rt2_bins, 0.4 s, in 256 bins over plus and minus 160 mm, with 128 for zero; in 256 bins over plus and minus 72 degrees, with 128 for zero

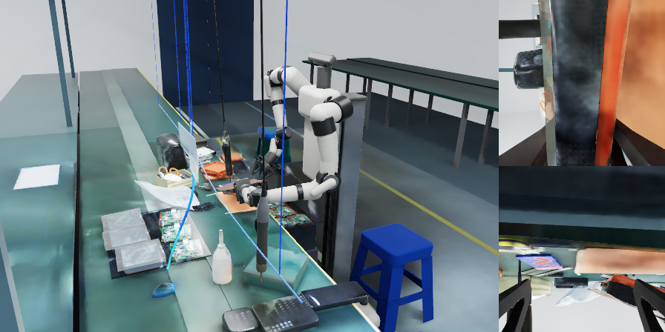R 184 -250 58, 67 6 -74, -9 100 0, 88. L 342 -84 71, 3 -94 -33, -11 32 -94, 36. Camera 917 1635 848, -32 -88 -34, -94 34 0

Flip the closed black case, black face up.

0 128 128 128 128 128 128 0 129 128 119 129 124 128 255
